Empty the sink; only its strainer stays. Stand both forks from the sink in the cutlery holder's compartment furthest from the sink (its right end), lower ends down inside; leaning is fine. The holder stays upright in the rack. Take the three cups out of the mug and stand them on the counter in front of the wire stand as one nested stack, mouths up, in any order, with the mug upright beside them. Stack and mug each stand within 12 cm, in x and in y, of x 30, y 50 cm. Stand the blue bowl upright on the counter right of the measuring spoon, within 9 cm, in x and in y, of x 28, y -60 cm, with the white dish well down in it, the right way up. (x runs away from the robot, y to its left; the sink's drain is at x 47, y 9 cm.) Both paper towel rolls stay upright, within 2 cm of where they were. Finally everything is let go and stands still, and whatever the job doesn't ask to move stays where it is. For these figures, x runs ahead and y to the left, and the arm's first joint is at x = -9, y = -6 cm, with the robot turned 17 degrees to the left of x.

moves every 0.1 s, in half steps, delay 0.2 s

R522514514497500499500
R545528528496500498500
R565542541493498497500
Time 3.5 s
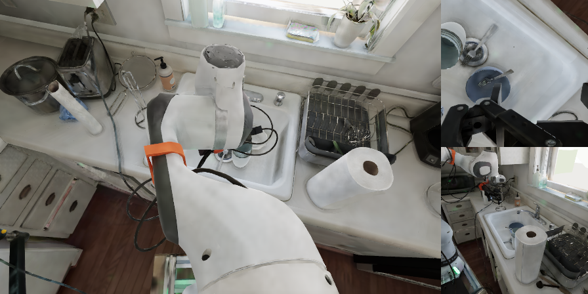C563 R486645328484598509408488463084e513559205

R580550555493496497500
R581550561494496494500
R581548568494496494487
R580546569494496494487
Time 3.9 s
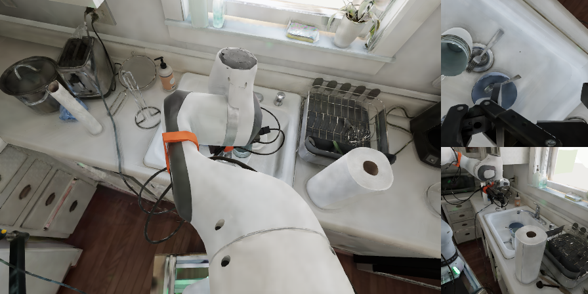C563 R493651331484599506408487464084e513558211

R577544569494494494489
R580546569494494494486
R581548568494494494487
R580548567494494494490
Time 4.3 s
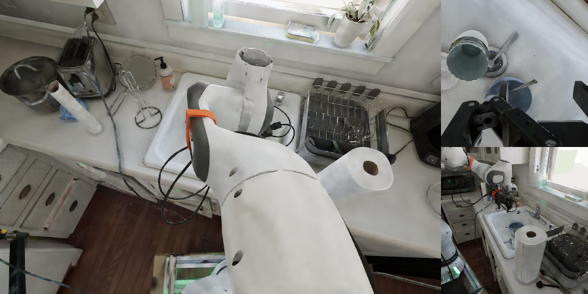C563 R504658337485599502408487464070e512557222

R580552567494496494486
R580552567494496494487
R578554566494494494487
R576558567494494494487
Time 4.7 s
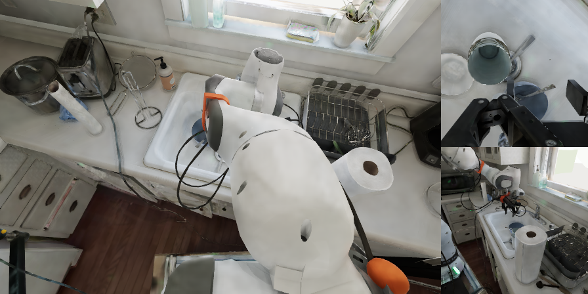C563 R514666344487599498408487464054e512557234

R575560566495494496493
R571560563495496496494
R551542552
R541538547
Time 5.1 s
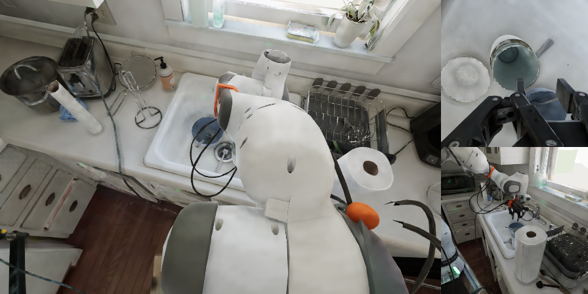C563 R525675350489599494408488463038e512560246

R533534543500496500500
R528530539
R526528536
R524522532
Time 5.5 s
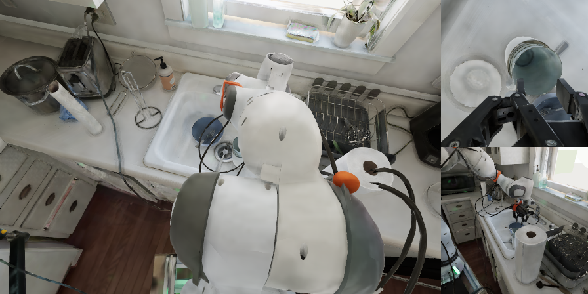C563 R531681354491599491408488463038e512563255

R519520528501498502500
R515518526
R511516524
R508518523
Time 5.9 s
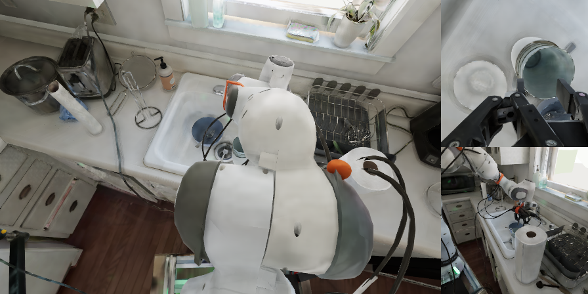C563 R533685355492599490408489463038e512564259

R510518522
R510514522
R509508521
R509504521
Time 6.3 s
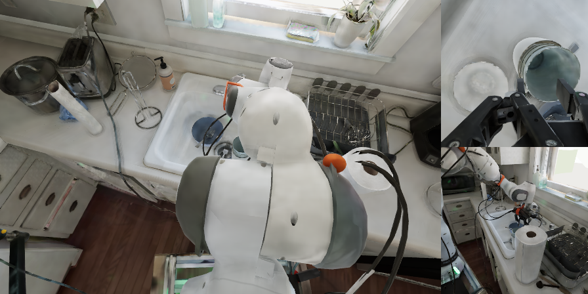C563 R534688356492599489408489463038e512565261

R506500520
R506498520
R506498520
R506498520
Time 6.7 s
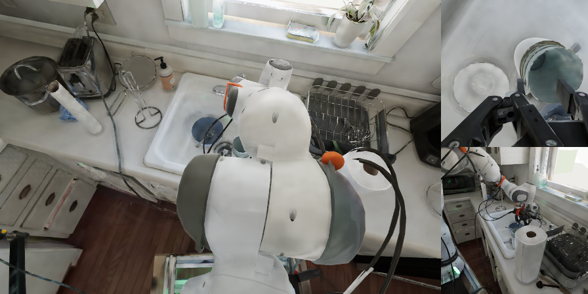C563 R534689356492599489408489463038e512566262

R506498516
R505500511
R502500506
hold
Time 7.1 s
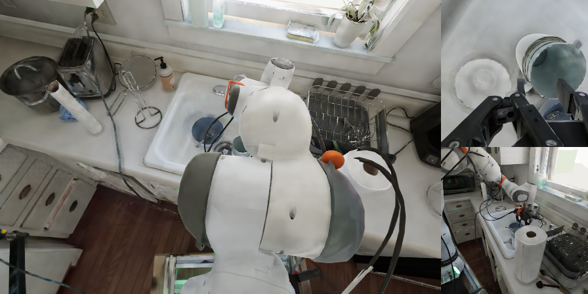C563 R535689358491599491408488462038e513566262

hold
hold
R496500498
R496500498
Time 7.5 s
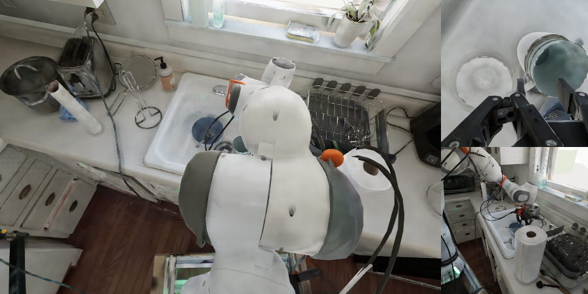C563 R535689359491599491408488462038e513567263

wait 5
R499528496501500497500
R500556493501500494500
R499584491
R496602486
R494594487
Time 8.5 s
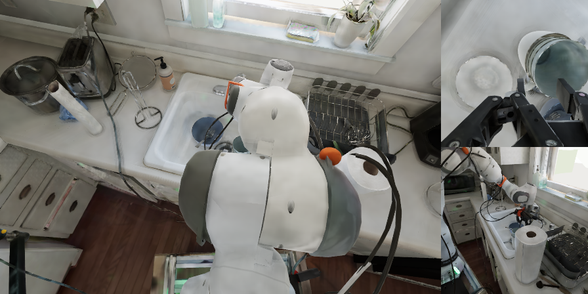C563 R535692359492599492408489461038e512567264

R495582489
R497572492
R498556494
R498546494
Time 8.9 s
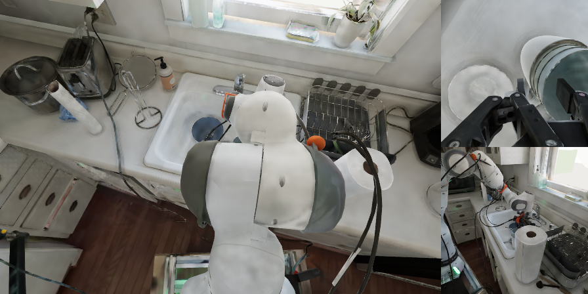C563 R534706357493599491408490462038e512571270

R498534494
R500526493
R500516493
R501508494
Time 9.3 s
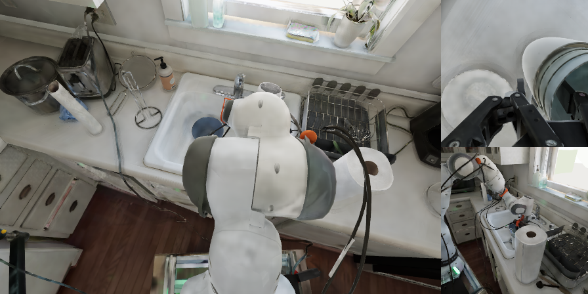C563 R533713357493599491408491462038e512574274

R501504494501500502462
R499502496503500501462
R499502496503498501465
R498502494500498500474
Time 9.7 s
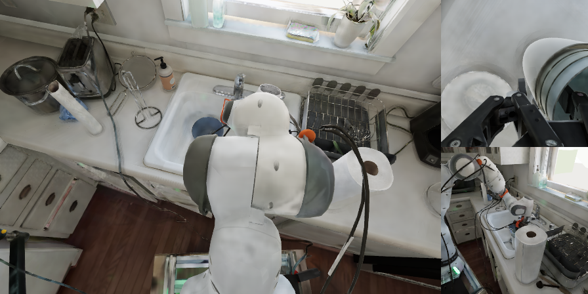C563 R534714357493599491408490462030e512574275

R498502494500498500484
R497502492500500500490
R497502492500500500490
R497502492500500500490
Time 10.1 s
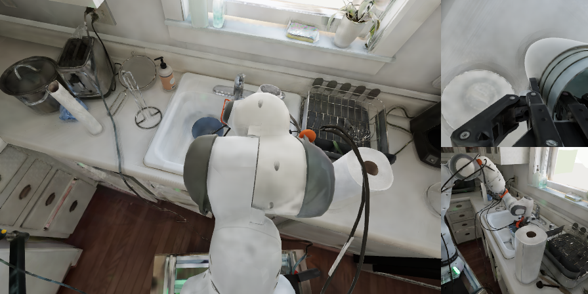C563 R534714358493599492408491462010e512574275

R497502492
R497502492
R497502492
R497502492
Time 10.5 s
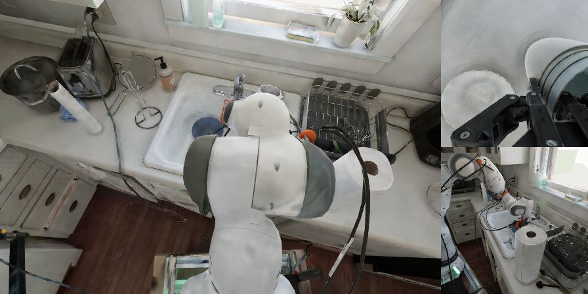C563 R534714357494600493408491462010e512574274

R497486492
R498472494
R494446494
R492420496
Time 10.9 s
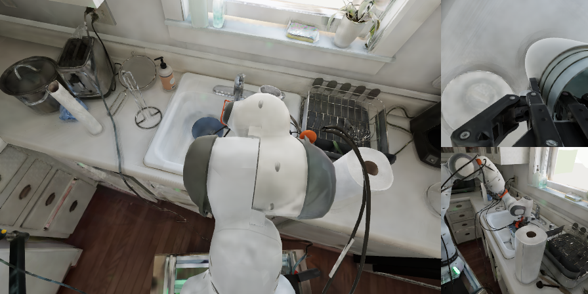C563 R534714357494600493408491462010e512574274

R472382490506500501490
R453348483511500502490
R457364485510502501490
R440356475511504502490
